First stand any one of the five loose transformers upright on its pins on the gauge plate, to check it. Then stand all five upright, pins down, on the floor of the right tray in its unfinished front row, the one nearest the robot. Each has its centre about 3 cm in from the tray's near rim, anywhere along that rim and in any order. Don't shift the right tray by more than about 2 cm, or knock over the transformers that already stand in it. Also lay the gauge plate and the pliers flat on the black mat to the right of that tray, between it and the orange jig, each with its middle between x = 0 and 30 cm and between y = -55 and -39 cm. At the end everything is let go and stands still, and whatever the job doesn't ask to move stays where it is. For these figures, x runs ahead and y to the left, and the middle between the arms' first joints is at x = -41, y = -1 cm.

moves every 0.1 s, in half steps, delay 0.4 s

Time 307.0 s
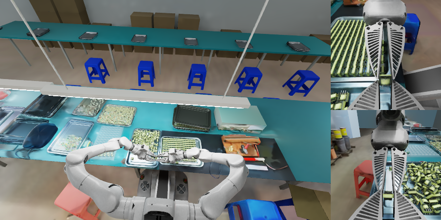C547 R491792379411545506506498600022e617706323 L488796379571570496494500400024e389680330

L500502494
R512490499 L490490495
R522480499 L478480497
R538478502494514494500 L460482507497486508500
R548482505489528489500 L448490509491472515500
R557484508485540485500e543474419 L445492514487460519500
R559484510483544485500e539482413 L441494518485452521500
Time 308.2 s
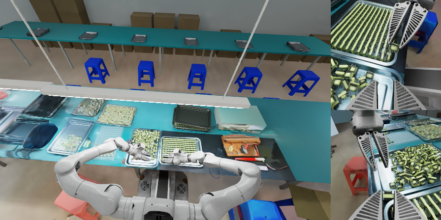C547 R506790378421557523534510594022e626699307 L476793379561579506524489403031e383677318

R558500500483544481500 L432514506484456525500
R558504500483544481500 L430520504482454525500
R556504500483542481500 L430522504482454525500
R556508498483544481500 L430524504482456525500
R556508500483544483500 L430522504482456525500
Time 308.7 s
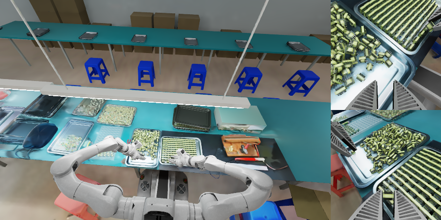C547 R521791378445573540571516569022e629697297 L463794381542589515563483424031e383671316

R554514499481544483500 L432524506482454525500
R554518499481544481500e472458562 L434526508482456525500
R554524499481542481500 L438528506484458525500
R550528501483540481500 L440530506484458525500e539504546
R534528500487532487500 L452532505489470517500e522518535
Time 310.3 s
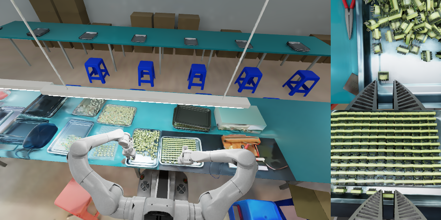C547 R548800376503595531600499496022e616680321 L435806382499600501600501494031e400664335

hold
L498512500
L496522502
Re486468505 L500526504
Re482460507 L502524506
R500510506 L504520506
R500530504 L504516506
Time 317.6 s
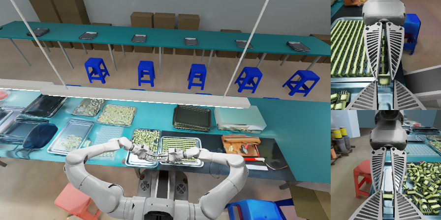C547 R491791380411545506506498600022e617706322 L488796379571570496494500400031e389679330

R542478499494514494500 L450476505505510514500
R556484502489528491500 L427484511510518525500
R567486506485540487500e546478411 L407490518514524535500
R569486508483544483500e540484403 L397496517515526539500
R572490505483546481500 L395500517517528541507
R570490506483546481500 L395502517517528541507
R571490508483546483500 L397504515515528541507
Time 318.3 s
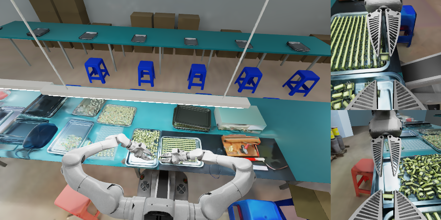C547 R500790378414550514518504598022e623702313 L478792379563578493486503401031e388675327

R570494506485546483500 L397506513515530541500
R570496504485546481500 L396508509515530541505e504482494
R568498502483544481500e501490482 L400508506515530541500e499488490
R568502500483544481500 L396514503512522533506
R568502504483544481500 L390520501510518525505
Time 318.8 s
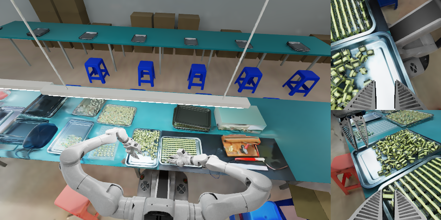C547 R518790378434567535557515581022e629700294 L451793383530595493460506408038e391666325

R568506500483542481500 L394528501505510512506
R568508502483542481500 L398536501
R568510502483544481500 L428542501
R568514502483544481500 L462544502e484536495
R564522498481542481500 L484530499e490526499
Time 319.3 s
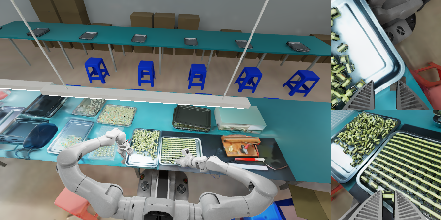C547 R536792377463582543587515548022e629698292 L425798384501600500441501419045e390665323

R562528500483542481500e472442570 L494516492
R546530499487532485500e468444564 L496504498
R530524504491522489500 L496502498
R516512505495510492500 L496502498
R508506501e491490513
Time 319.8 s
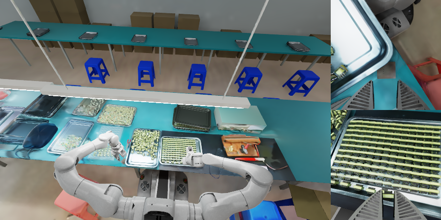C547 R553796376492593536599505509022e627689303 L412806384501600501441501419048e385671320

R504502500
hold
R502498502
hold
hold
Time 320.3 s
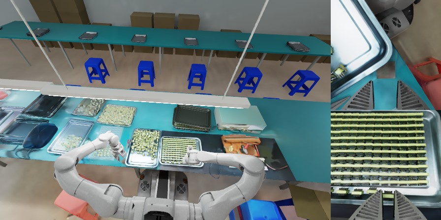C547 R557800376503595531600499496022e622682312 L412806384501600501441501419048e385671319

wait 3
L500516500500496500508
L500530500500494500508
Re488470507 L500532502500496500505
Re487462509 L500526502
R501494508 L498516504
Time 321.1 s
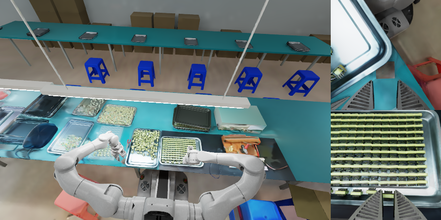C547 R558800376503595531600498495022e622681312 L412807384501600500441501419049e385672320

L498510504e496512500
L501504508e494510498
Re486470507 L498506500
Re485466509 L496504500
R501494508 L496502502
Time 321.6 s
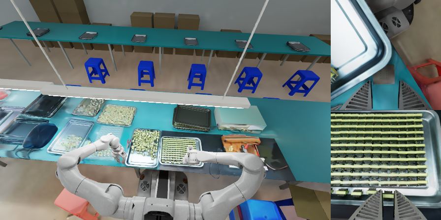C547 R558799377503595531600499496022e620678313 L412812383501600500442500418054e386674322

R500512504 L498502504
R500530504 L498502504
R500538500 L498502504
R500538498 L500502504
R500530498 L500502504
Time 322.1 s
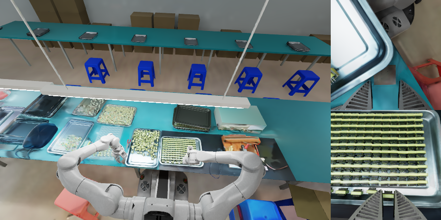C547 R558800377503595531600498496022e619675315 L412813383501600500442500418054e386675322

R500526496 L500502504
R500516498 L500502504
R500510498 L500502504
R500504500500500500514 L500502504502500500480
R500504500500500500508 L500502504502500500480
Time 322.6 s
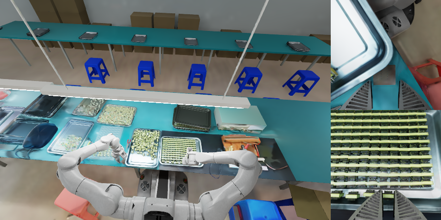C547 R558806377503595531600499495022e618678317 L412814383501600500443500418054e386675322

R500504498500500500505 L498502500500500500490
L498502500500498500493
L500502500500498500493
L500502500500500500493
R498478498 L496500498
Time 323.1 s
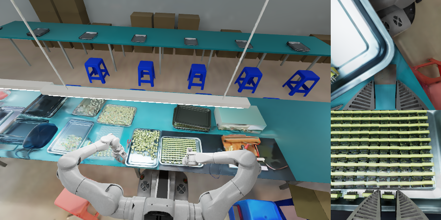C547 R558808377503595531600498495031e618678318 L412814384501600501443501418042e386675322

R498454500 L492496499
R500446502 L482494501
R500446504 L476492502
R500468502 L474490502
R498484504 L476490502
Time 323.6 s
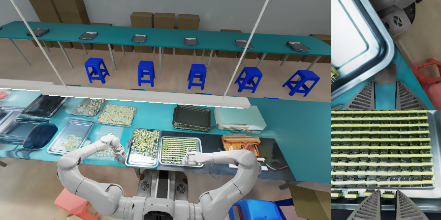C547 R558806377503595531600499495031e617677318 L412814384501600501443501418042e385675322

R500496500e496488500 L486492503
Re496488500 L496496502
hold
hold
hold
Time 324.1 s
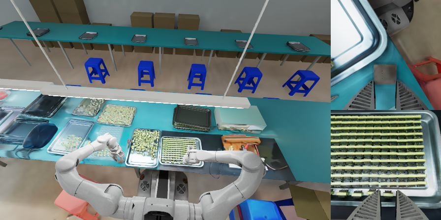C547 R558798377503595531600499495031e618673314 L406812384501600501443501418042e384676320

L500484500
L500468500
L504452500
L506444500
L526450500500488498490
L542458501500476498490
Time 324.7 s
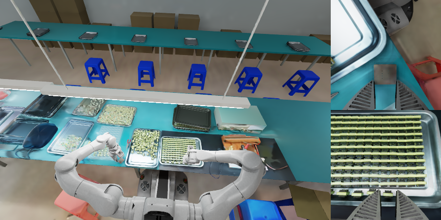C547 R558798377503595531600499495031e618672315 L405810384500600500443500418042e384675319

L558470500502460500504
L570480498502450500500
L578490493500446500500e532464536
L575500489498446500500e539464548
L570504492498448502500
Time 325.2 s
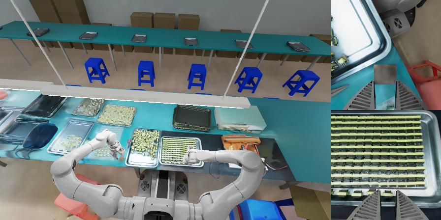C547 R558798377503595531600498495031e618672315 L410800384500600500453500412042e383672316

L569508488498448504490
L565518482496448504490
L563522478496448504504
L555528476494452502500
L546530475494456504500
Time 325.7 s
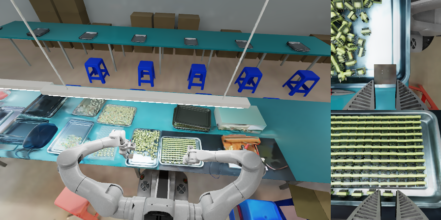C547 R558798377503595531600498495031e618672315 L430796385502600502499502400042e390666324

L541530479494460504500
L537532480494462504490
L537534484496462502490e545500539
L544530491498462502504e554478535
L545524515504476502500
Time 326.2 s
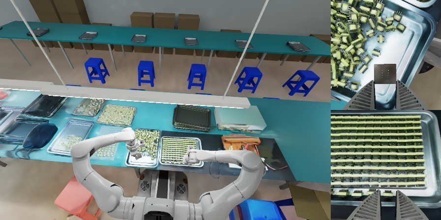C547 R558798377503595531600498495031e618672315 L448797383502600503540502409042e398671336

L539530520504492502500
L522532501500500500490
L508528494
L500522498500500500504e516490505
L502518496e518486505
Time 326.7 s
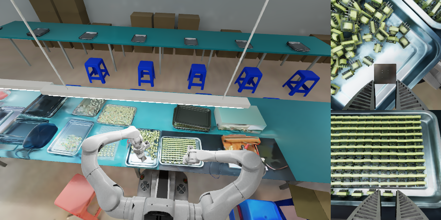C547 R558798377503595531600498495031e618672315 L458805381500600501563501423042e407673344

L506504508
L504506504502502500490
L500508498
L502510496500500500504
R474488502498494500500 L500508498e514488503
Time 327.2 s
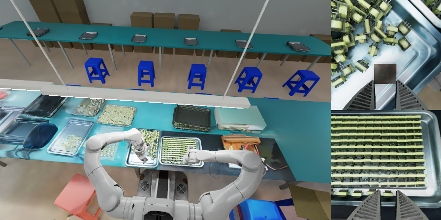C547 R558798377503595531600498495031e618672315 L459811380500600500564500423042e411673347

R450476503496488500500 L500506498e516486503
R410478508494474496500 L504496506502502500514
R500500500500500500500 L500500500500500500509
R500500500500500500500 L500500500500500500505
R483486509
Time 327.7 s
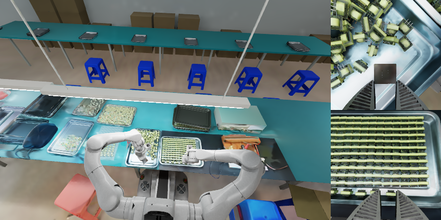C547 R554796377502595531600499497031e616671316 L459813380500600501564500423042e412673347

R482492507
R500504498
hold
R406504500490472497508 L500480498
R310506502480444493508 L498458496
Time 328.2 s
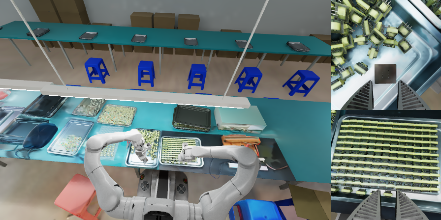C547 R547793379500595531600499503031e611668321 L460813381500600501564501423051e412673347

R309520496479442491512 L487428515502490502500
R347526494483452491508e370546593 L474412532502480500500e496444472
R364524499486458493510e380560572 L446420568504468500488
R366528499486460493506 L430432589506460498488
R364532501486460495500 L418454597506456498485
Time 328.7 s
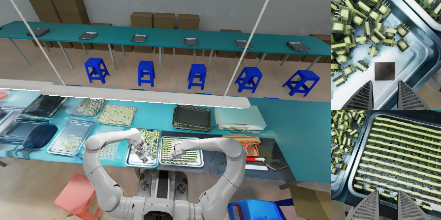C547 R524792381496597523597498526039e596668334 L460808380500600500565500424051e411671346

R360534501488460495500 L416470598504454498492
R368546502492474497500 L414488598504454498486
R372556500496490498500e365612495 L414502598502456498491
R408558498e405604488 L416518594502456498490e551532543
R445562491 L414530594502458500500e567546552
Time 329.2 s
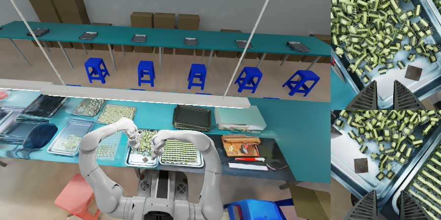C547 R488796383494599510581499558049e564681350 L444792399500600504585502447031e410664342

R478538495 L426546591504460500500
R492514497 L433564578504460500500
R502504502 L457570543500470500500
R502502504e502516500 L479566517498480502500e552576527
R502502504e502516500 L496540500498490502500
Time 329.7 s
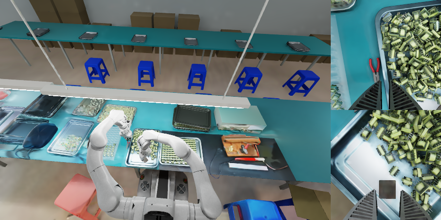C547 R465807384494600507577500564049e538701349 L423794423501600508599501483015e419671350

R506504504 L495522490
R504500504 L498506494
R502498504
L504502500
hold
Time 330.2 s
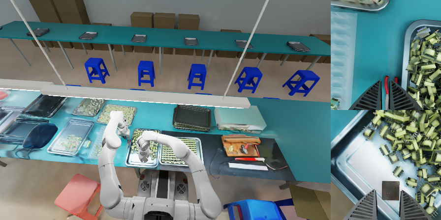C547 R465808383494600506576500564049e537704349 L415806432498600509600501503015e432688358

hold
hold
hold
R502510498 L504512496
R504520500502498500500 L505524492
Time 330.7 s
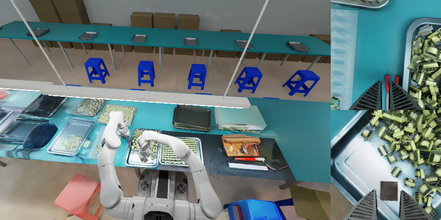C547 R465808384495600507577500564049e537704349 L415807432498600509600501503015e431688358

R500520498 L499526492
R500518498 L496522496e484500497
R500514500 L496516498
R500510500 L490512499
R498506500 L490506501
R498506502 L490508499
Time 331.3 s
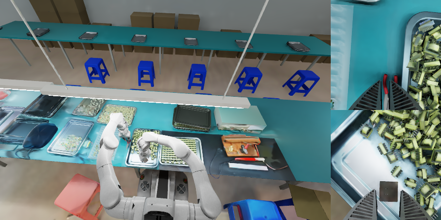C547 R466811384495600508576499565049e538706349 L417811431500600509600500503015e428689357

R498506502e500514498 L494504500
R500504502 L494504500e506492500
R502504500 L494502500e508492501
L502496506
R500502500 L505496508
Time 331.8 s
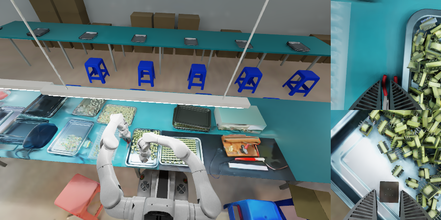C547 R466813384495600508576499565049e538707349 L417812431499600509600501503015e427690357

R500504500 L502500504
L494502498
L496504498
R500504500 L494504500
R498506500 L496504500
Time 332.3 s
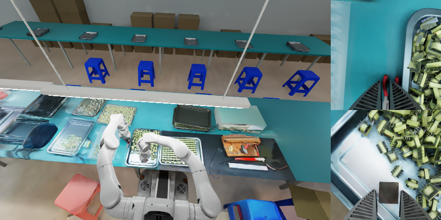C547 R466813384495600508576499565049e538708349 L417813431499600509600501503015e429690358

R498506500500500500482 L496502500502502500485e508492501
R500504500500500500482 L496502500502502500485e508492499
R502500500500502500489 L502496504500502500492
R502500502500502500494 L500496500500502502492
R500500502500500500494 L502496498500500502492e500496500
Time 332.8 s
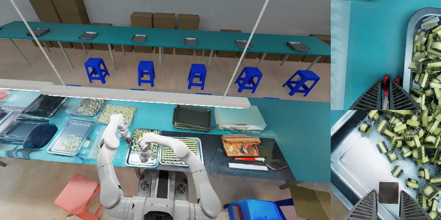C547 R466813384495600508576499565046e538708349 L416814430499600509600501504011e429690358

R500500502500500500494 L500496500
R500484500500500500504 L490488505
R500468500 L488482505
R498460500 L486470501
R500462502 L492462499
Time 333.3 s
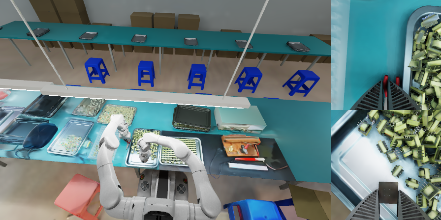C547 R466813384495600508576499565038e538708349 L416814430499600509600501503008e429688358

R500476502 L494462498
R498488502 L498466498
R498496500 L498480498
R498496500 L498490496
R498496500 L496498496
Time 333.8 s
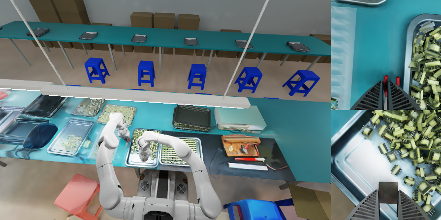C547 R466807384495600508576499565038e539705349 L415808431499600509600501503008e429686357

R498496500 L496498496
R498496500 L496500498
L496500498
hold
hold
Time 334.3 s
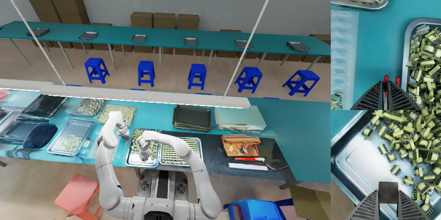C547 R466807384495600508576499565038e539704349 L415804431499600509600501503008e429683357

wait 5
R520476503500504500500
R540452505500506500500
R581446517502510500500 L508474494500508500492
R611452519502512500500 L517450487500518500492
R632464522500514500500e622428502 L527444476500530500492
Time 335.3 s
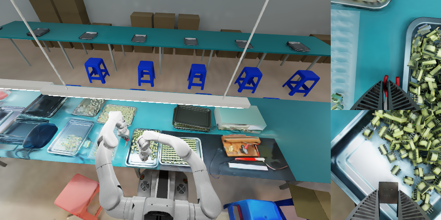C547 R466806383495600507576499565038e541703350 L414804431498600509600501503008e428683356

R638474523500514500500e618432490 L536450468500538500492
R634474523502512502500 L548462465502542498492
R634480523502512502500 L554468464504544498492
R636488519500514500500 L556476460502544500492e482444467
R637492517500512500500 L558480462502542500492e492450470
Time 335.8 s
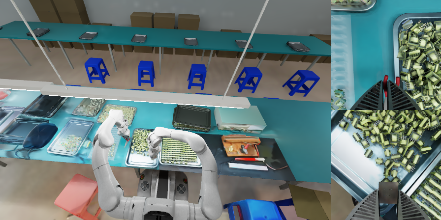C547 R489796385496600507581499558038e562691352 L419797426500600508599501488008e425674353

R637494517500512500500 L556482464504544500492
R637498515500512500500e587494454 L560486462504544498492
R635500513500512500500e579500451 L555494458502544498492
R635500515500512500500 L557498458502544500492
R635504513500512500500 L559500458502544500492
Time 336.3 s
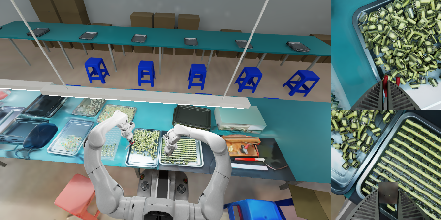C547 R522792390496600508587499549038e588684345 L431792415503600507588501453008e419661345

R637508513500512500500 L559502458500544498492
R637510511500514500500 L559506458500544498492
R639514509498514500500 L559508458502544500492
R635518509498514500500 L559512456502544500492
R635522507498514500500 L559516456502544498492e498502500
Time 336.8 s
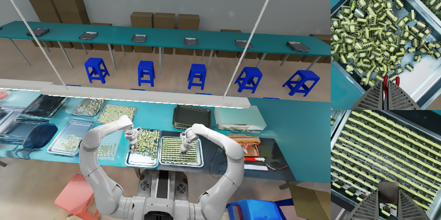C547 R555792394497600509591499541038e606686334 L445791404506600506565501424008e416656341

R635530505498512500500 L557520456502544498492e498506504
R634534503496512500500 L557528454500544498492
R624544498496514500500 L555538454500540500492
R616550499496514500500e507514490 L557546456500536500492
R582550499498510500500e504508496 L542554469500522500492
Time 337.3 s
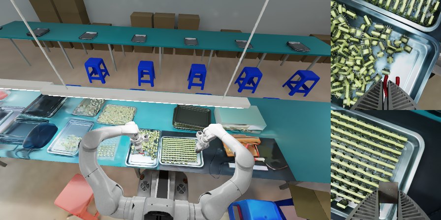C547 R588795399498599511595498531038e616693325 L458794394508600504532501405008e417654340

R549540509 L529556480500510498492e504540528
R520530507 L515544491e495536520
R510532495 L504532494
R504526494 L500522502
R506524494 L500516506
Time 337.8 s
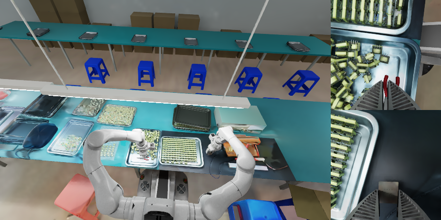C547 R614804400499600509598499522038e618698322 L469804384509600501507501400008e421657344

R508520494e498492502 L503514508
R506518494e498488502 L505512508
R498504506 L504510506
R498504504 L504508506
R500506498 L504506506
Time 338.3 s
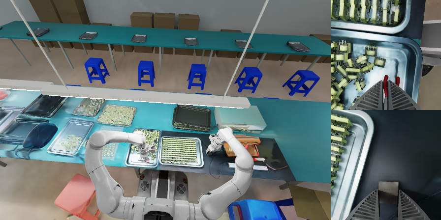C547 R615810400499600509598499521038e618699322 L470810383509600500506499400008e420662347

R502508496 L503504508
R502508496498502500514 L503502508502502500514
R502508494498502500510e498492502 L502502506502502500510
R499506492498500500506e500492500 L504502504502502500509
L504502504
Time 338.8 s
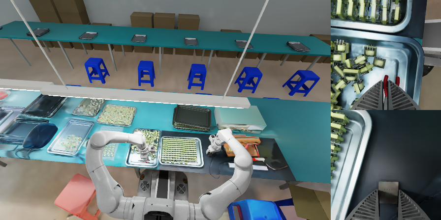C547 R616811401499599510598499522038e617698323 L470812383509600500506500400008e421664347

L502500504
R504504494 L504500502
R504482494 L502478500
R504458498 L502456500
R476432498502494500500 L474428506500492500500
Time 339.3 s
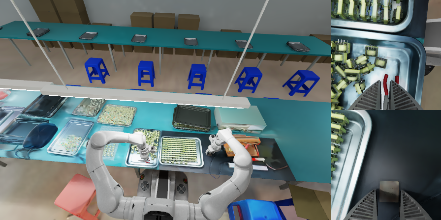C547 R615811401499600510598499521047e617697323 L470812383509600501506500400017e421663347

R448422495502486500500 L450412507500484500500
R405428492502478502500 L411420514500472500512e420476439
R383438491502472502500 L385434519500466500512e406494434
R371454486500468502500e485454511 L367454521500464500516
R367464486500468502500e477454519 L365464521500464498511
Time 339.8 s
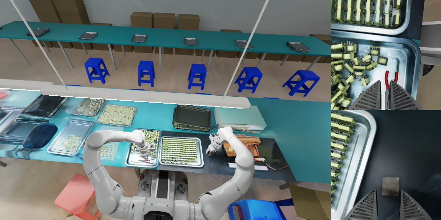C547 R613804399499600509597499524047e617693322 L467803384509600501508501400017e417659343

R365472489502468502500 L365468527502464498515
R365478487504468502500 L366472529502464498511
R363484485502468500495 L370478528502466498509e445530451
R363488485502468500495 L371482526502466500505e451536459
R363492485502468500500 L401492514500472498500
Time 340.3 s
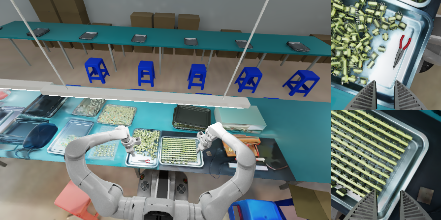C547 R584792396495600508588500547047e614684325 L438791388508600503534500406038e399657328

R362500479500468502500 L426496509498480498500
R362504479498468502500 L464496504500490498500
R362506475498468500500e421484547 L488496503
R362510475500468500494e413488546
R358510477500468502494
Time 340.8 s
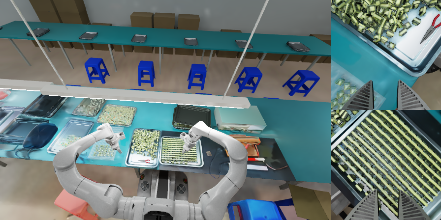C547 R550788394492599509572499569042e603678334 L409788393507600506557501418048e389663319

R360514479498470502495
R366518480500468500500
R366524478500468500500
R366526478500468500500
R366532478500468500500
